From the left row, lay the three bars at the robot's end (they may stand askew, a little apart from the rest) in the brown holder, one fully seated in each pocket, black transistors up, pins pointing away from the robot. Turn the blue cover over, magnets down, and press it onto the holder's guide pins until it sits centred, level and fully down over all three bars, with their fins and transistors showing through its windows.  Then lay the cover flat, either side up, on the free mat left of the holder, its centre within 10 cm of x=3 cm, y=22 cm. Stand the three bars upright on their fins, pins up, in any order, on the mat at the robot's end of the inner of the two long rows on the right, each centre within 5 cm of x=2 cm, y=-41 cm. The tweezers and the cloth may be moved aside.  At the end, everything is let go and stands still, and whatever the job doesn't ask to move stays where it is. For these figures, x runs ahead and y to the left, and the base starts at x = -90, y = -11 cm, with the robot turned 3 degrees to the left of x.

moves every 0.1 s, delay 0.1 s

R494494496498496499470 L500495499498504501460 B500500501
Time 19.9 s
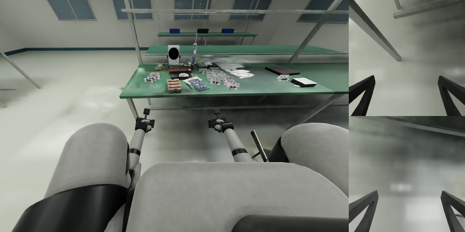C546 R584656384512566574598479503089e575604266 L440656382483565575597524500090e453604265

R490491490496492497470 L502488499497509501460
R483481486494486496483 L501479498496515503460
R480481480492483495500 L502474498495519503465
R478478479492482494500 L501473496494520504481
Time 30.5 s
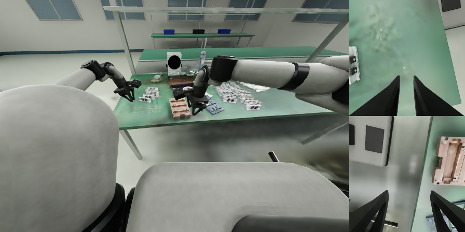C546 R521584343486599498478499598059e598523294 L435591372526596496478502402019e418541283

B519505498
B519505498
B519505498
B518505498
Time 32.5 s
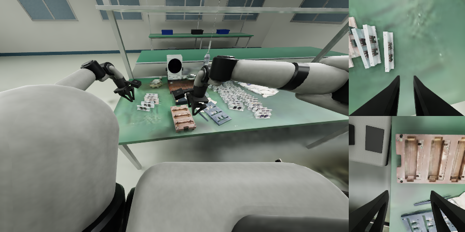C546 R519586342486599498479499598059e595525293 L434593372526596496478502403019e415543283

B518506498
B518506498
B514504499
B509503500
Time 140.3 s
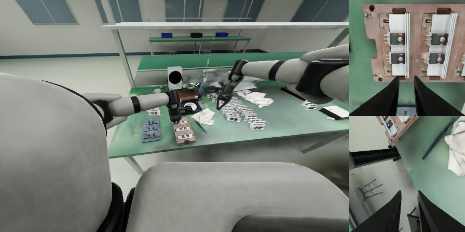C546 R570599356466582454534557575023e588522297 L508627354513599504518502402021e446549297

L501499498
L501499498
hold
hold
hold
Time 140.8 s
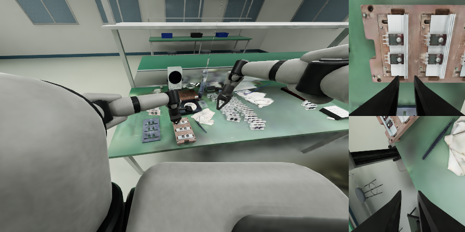C546 R570599356466582454534557575023e588522297 L508627353514599503518501402021e446550297

L500502500
L500505500
L499505500
L500506500
L501506502
L501506501
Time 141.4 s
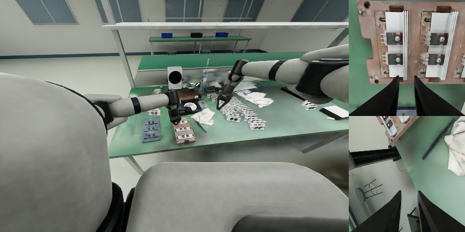C546 R570599356466582454534557575023e588522297 L507629353514599502518499402021e446550296

L501506502
L500506502
L499505502
L500503502
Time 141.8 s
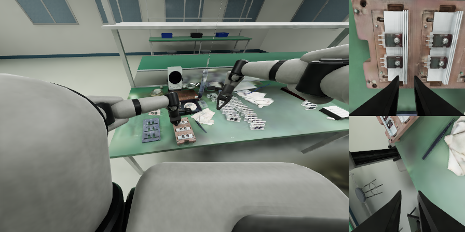C546 R570599356466582454534557575023e588522297 L508631353514599502519499402021e446552296

L500502503
L500501502
hold
L500500502501500500480
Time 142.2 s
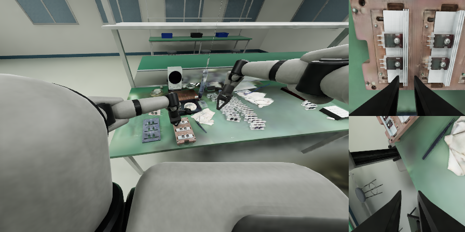C546 R570599356466582454534557575023e588522297 L508632353514599502519499402021e447552296

L500500502501500500480
L500500501501500500492
L500500500500500500495
L500500500500500500495
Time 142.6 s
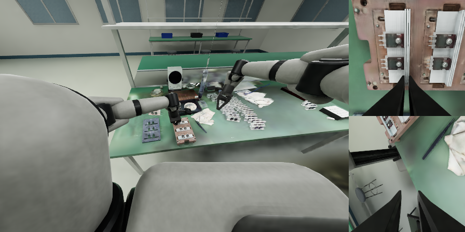C546 R570599356466582454534557575023e588522297 L507632354514599503519500402006e447552297

L500500500500500500495
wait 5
R499500500 L500497501
R499501499 L501494502
R499502499 L501485502
R499503498 L502476503
R498503498 L508465504504503500495
R498504497 L513460505509506499495
R501503498e495495500 L510470502507505499495
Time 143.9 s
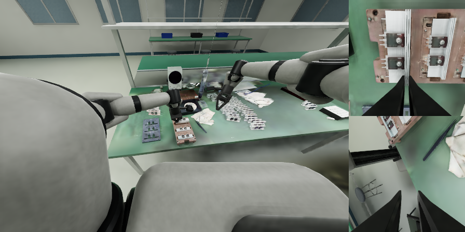C546 R569599355466582454534557575023e587522297 L510624355514599506515504401006e446549297

R501503498e494494500 L508485502509507500495
R500501501 L511491502513509501495
R496499502 L518492500516512500495
R497501500 L520491501516512499495
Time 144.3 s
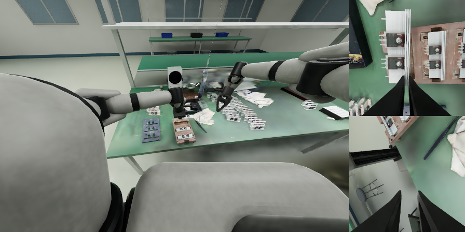C546 R569601354466581453535557574023e587522296 L516617356516597520504519402006e445546296

R498503499 L518493501516512500495
R497504498 L517494501516512500495
R498504498 L519493501516512500495
R498504497 L518492502516512500495
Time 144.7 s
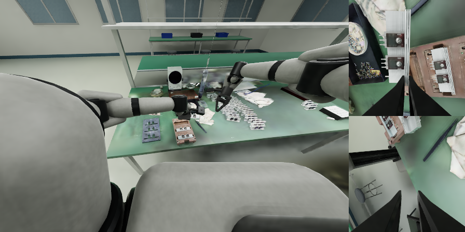C546 R568601354466582454534557575023e586521296 L524615356522590538487541410006e445547296

R499504497500501500500e497496499 L519492501516512500495
R499504497e496495499 L521490502516512499495
R500502500 L521489502516512499495
R497499502 L523490501516513499495
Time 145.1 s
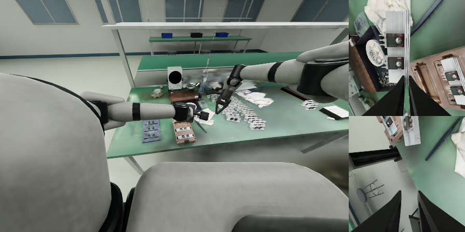C546 R568604352465581453535558574023e586521296 L531614356529580553473560424006e445548295

R497500501 L513493501510507500495
R498501500 L511493503509506500495
R499502500 L512492504511507500495
R499502499 L513493503511507500495
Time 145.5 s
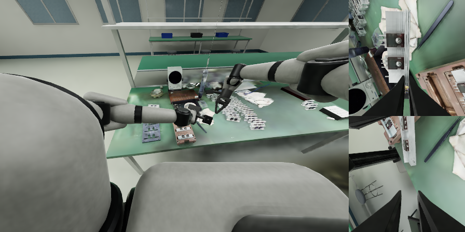C546 R568604353465582454535557574023e586521296 L537612357536571560465571438006e446548296

R499502499 L508496500506504500495
R498502498 L507494502505504500495
R499502498 L507494502506504500495
R499502498e496496500 L508494501507505500495
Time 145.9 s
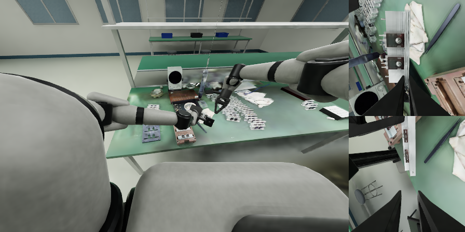C546 R567604353465582454534557575023e586521296 L541611357541565564461576447006e448548296

R500502499e495496500 L509495501506505500495
R500501502 L508495502506504500495
R497499503 L506494502506503500495
R499499502 L504495501503502500495
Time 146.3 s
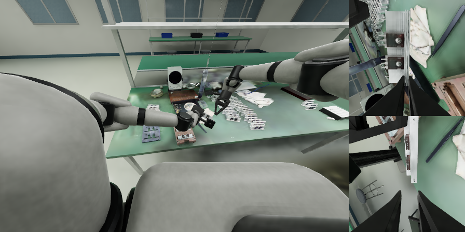C546 R567605351465581453534558574023e585521296 L544610357545560566458580456006e449549296

L501496502
L500497502
L500497501
L500497502
L500497501
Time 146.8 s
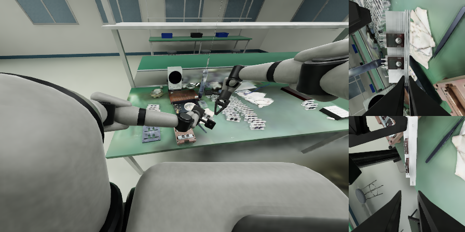C546 R567605351466581453535557574023e585521296 L544610357545559567458580458006e449548297

hold
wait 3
R498501502503500500500
R496504503505499500500
R496503501504498500500
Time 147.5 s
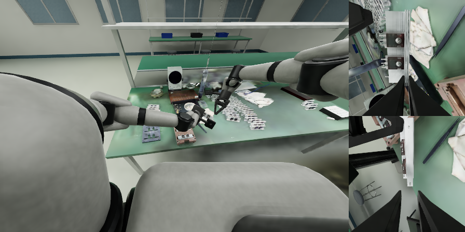C546 R566606353466583456535555576023e585520296 L544610357545559567458580458006e449548297

R498504498
R498505496
R498504496
R498505495
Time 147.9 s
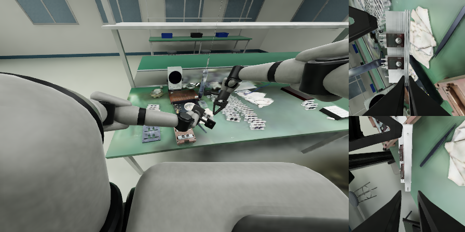C546 R565607353466584459534552579023e586520296 L544610357545559567458580458006e449548297

R499507495
R499506494
R499508493
R498509493
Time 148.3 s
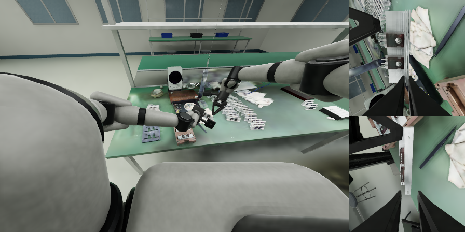C546 R564607353466585459533551579023e586520296 L544610357545559567458580458006e449548297

R499508493
R499508493
R499508493
R500508493
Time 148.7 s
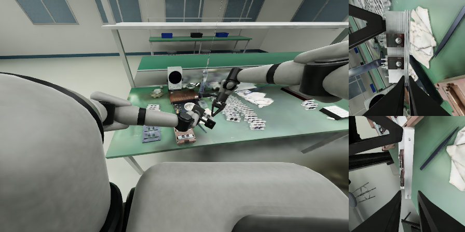C546 R563609352466585459533551579023e586521296 L544610357545559567458580458006e449548297

R500506493
R501505495
R501504495499501500477
R501504495499501500477
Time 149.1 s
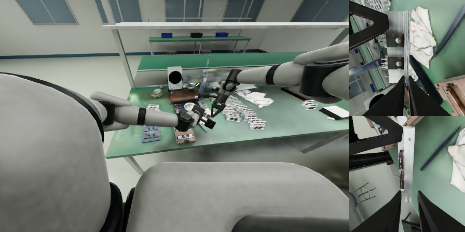C546 R563610352466585459533551579017e587521296 L544610357545559567458580458006e449548297

R501503495498500500489
R502503496498500499492
R501503496499500500492
R501502496499500500492
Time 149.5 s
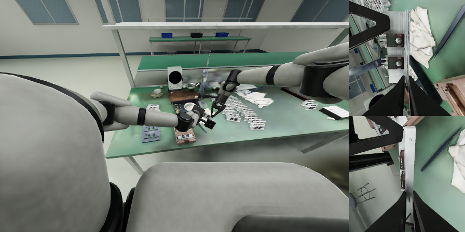C546 R563611351465584459533552579008e587521295 L544610357545559567457580458006e449548297

R501501497e497498501
R501501498 L500498501
L499497503
R499498502 L500495504
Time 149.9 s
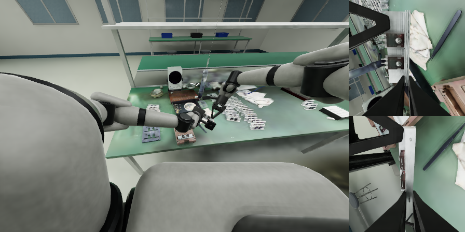C546 R563612350465584458534553578009e587521295 L545611355546560565457579457006e449548297

R500498502 L500495504
L500496503
L500496503
L500497502
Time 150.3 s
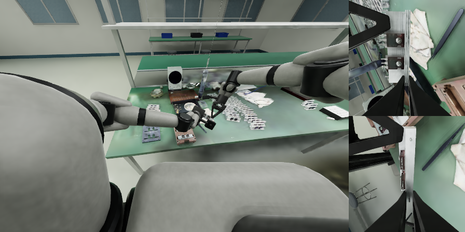C546 R563611350465584458533552578009e586521295 L544611356546560566457580457006e449548297

L500497501
L500498501
L500498501501500500515
L500498501501500500515
L500498501501500500513
L500502498
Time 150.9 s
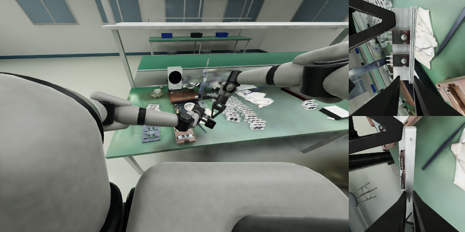C546 R563611350466584458533552578009e586521295 L545609357546558567458581459019e449548297

R498499501 L500505497
R498499501 L500504497
R499498501 L500504497
R499498501 L493496488498500500500
R499498501 L487488480497500500500
R509500500502499498492 L481489479491495500500
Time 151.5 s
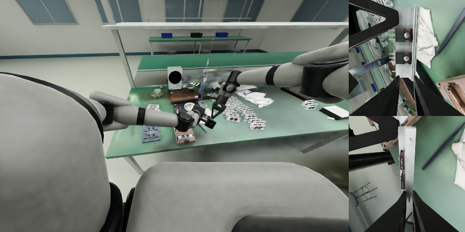C546 R563612350466584458533553578009e587521295 L544607355546558567458581459020e448547296

R519501499505497496492 L473499485485489501500
R532501499507496494492 L475507488483488501500
R540500499509496493492 L481507491484489501500
R531497501508497495492 L487507494488492501500
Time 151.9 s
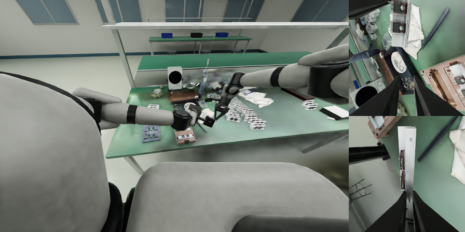C546 R571614349472588462532546582009e589520293 L536605350538568562464573441020e443544294

R529498500507496495492 L488507492488492500500
R533499500508495494492 L485509491486490500500
R527499499507496495492 L488508492488492500500
R532498499508497495492 L488508492487493500500
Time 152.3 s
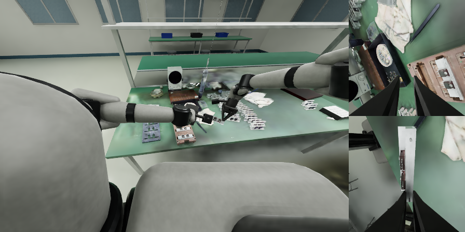C546 R583615348480593469531536588009e594518289 L531607349531577556473563428020e442544293

R534498500509495494492 L486509490485491500500
R528498499507496495492 L487506493488492501500
R530498499507497495492 L488508491488493500500
R533499500509495494492 L487508490486491500500
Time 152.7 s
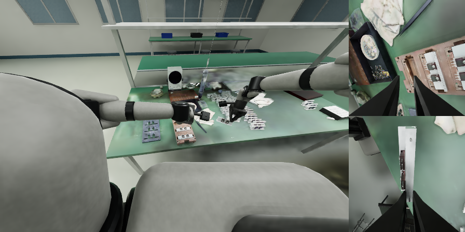C546 R595616348488597477528525593009e598516285 L527609347525585547481551416020e441545293

R527499500507496495492 L488507491488492500500
R531498499507497494492 L489507491487493500500
R533498500509495494492e514498485 L486508490485491500500
R526498499507496495492e512499487 L487506493488492500500
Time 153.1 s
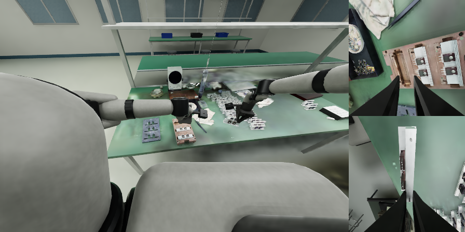C546 R606618347498599486524514596009e601515281 L522611345520591535491538408020e441546293

R531500499507498496492 L487508492488492500500
R533505498508496495492 L486510490485491500500
R527505498506496495492 L488508492488492500500
R524513497504498496492 L489509491488492500500
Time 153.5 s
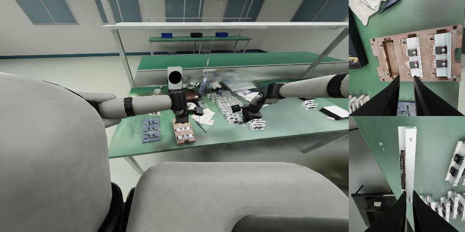C546 R617618347505600497518502598009e605515277 L517613344517596523503523403020e441547293

R519518502505497497492 L489511490486492500500
R517519501504498497492 L489511492488493500500
R509517501 L495513493492496499500
R503513503 L499516492494497499500
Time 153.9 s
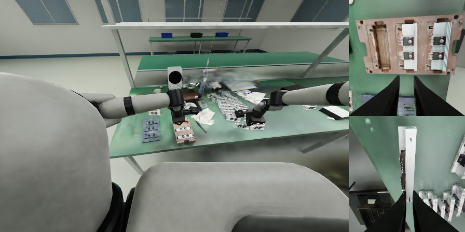C546 R625626346509600502516497599009e606519278 L512617342514598512514510401020e441548293

R499511505 L499516493494498499500
R498509505 L501512494495499499500e502499501
R500506505 L501509495496499499500e502497502
R500505504 L501507498
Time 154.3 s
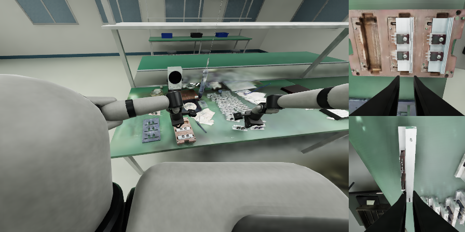C546 R625631347509600501516497599009e606522280 L510623341513599506518504402020e441550293

R500504504 L502507497
R500504504 L501508496498500499500
R500504504 L501509496497499499500
R500502504 L501506496
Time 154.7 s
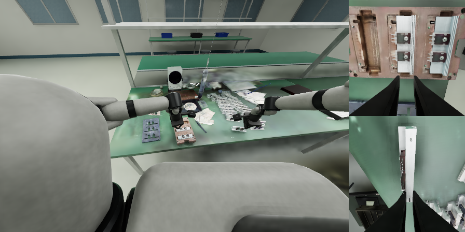C546 R625633347509600501516497599009e606524281 L510625341514599506518503402020e441551293

R500499504 L503503496
R500497504 L503501496
R501496504 L503501496
R501496503 L503501496
R501497503 L503501496
R501497503 L502500498
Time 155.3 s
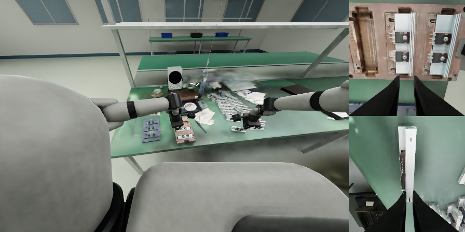C546 R625634348509600502516497599009e605525281 L510626341514599505519502402020e442551293

R501497502 L502499499
R500498501
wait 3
R500501500
R500503500
R500505501500499499492
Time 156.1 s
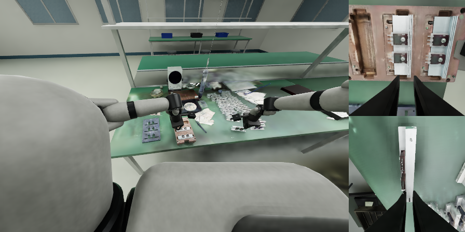C546 R625634348509600502516496599009e605525281 L510626340514599504519501402020e442552293

R499507500
R498507500
R499506500
R500505500
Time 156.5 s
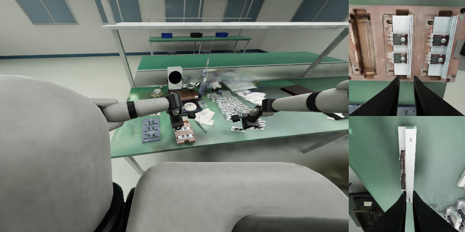C546 R625636349510599503515496599009e605526282 L510626340514599504519501402020e442552293

R500506499
R500500500
hold
hold
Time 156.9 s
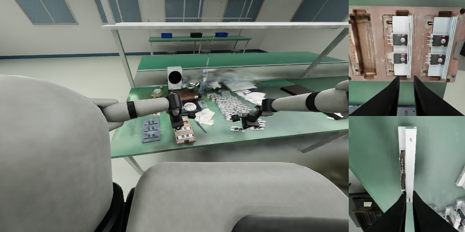C546 R625636349510599503515496599009e605526282 L510626340514599504519501402020e442552293

hold
R500501499500500500514 L499502498500501501500
R500501499500500500514 L499504496
R500500499500500500512 L499506497
L499506501
L500505501
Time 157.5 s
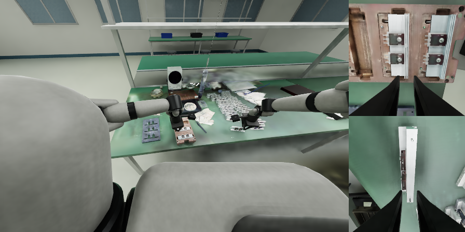C546 R625636349510599503515496599020e605527282 L510627339514599503518501402020e442552293

L499506501
L499506502
L499506501
L499506501
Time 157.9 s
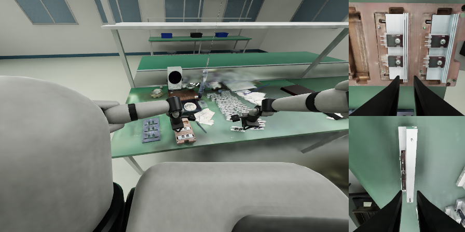C546 R625636349510599503515495599020e605527282 L510630339514599503518500402020e442553293

L499507502e502497501
L499506502e502496501
L499502501
L499500502
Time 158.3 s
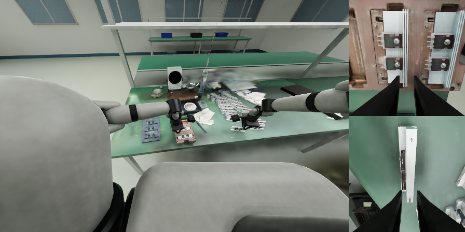C546 R625636349510599503515495599020e605527282 L510632339514599504518501402020e442553293

hold
hold
L499500501500501500480
L499499501500501500480
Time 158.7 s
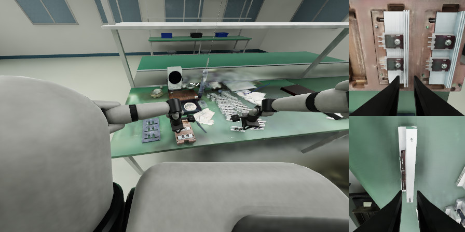C546 R625636349510599503515495599020e605526282 L510632339514599504517501402014e442553293

L498500501500500500492
L500500499500500500495
L500499500500500500495
L500499500500500500495
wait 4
R501491501 L500496501
R502484501 L501493502
R499472501499501501500 L502485502
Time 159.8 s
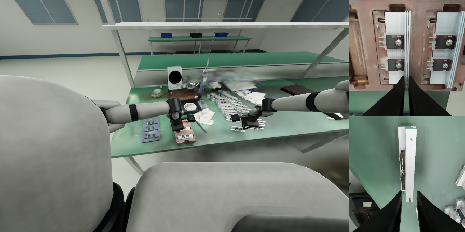C546 R625635350510599503515495599020e605526282 L510632339514599504517501401006e443552294

R497464500 L503477502
R485469503496503503500 L507467506504503499495
R477477504493504505500 L511462509508506499495
R479488503494503504500 L509472506507505500495
